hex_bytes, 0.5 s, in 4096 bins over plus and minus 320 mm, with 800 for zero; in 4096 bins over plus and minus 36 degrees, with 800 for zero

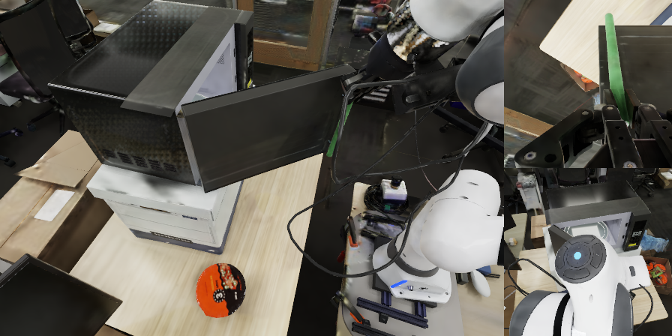R 207 336 444, -14 90 42, -93 3 -37, 15. Camera 863, 0 79 61, 100 0 0

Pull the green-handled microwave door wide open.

A728BB6DB9BF7F9BD3FFF
